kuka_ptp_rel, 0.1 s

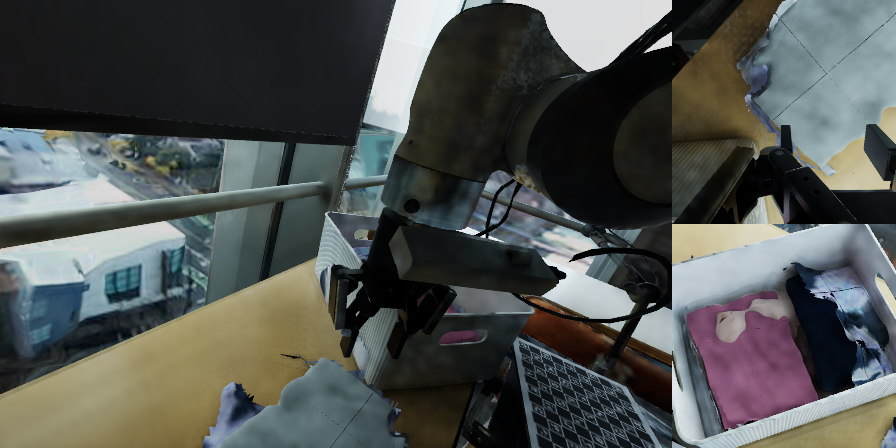R joints 21 16 7 -127 -2 144 66, 487 261 156, 0 2 -100, 60 80 2, 56. Camera 376 561 408, 53 -77 -35, -74 -62 25

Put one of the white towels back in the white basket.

PTP_REL {A1 0.26, A2 0.22, A3 -0.16, A4 0.13, A5 -0.48, A6 0.04, A7 0.50}
GRIP(55.6)
